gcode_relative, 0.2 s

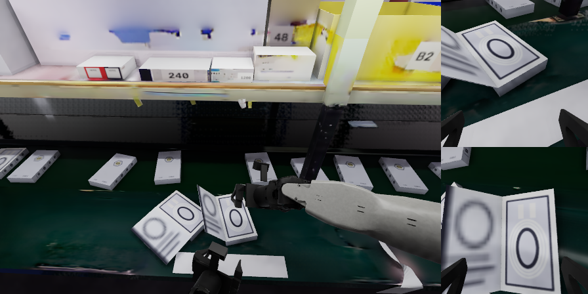R 605 -19 151, 51 42 -75, 19 -91 -38, 89. L 455 50 72, 83 -37 -41, -42 -91 -1, 89. Base. Camera 156 59 717, 78 1 -62, 1 -100 0

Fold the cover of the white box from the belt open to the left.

M2
